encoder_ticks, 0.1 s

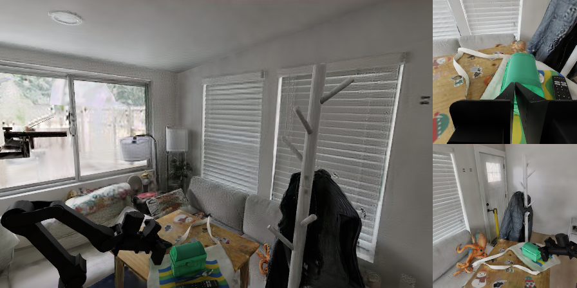R joints -13 63 15 25 -2 -1, 323 -69 122, 90 -18 -39, -19 -98 0, 1. Camera -108 -745 653, 70 70 -15, 71 -70 4
1900,2762,2220,2331,2027,2041,1

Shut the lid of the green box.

1893,2688,2265,2184,2022,2039,23
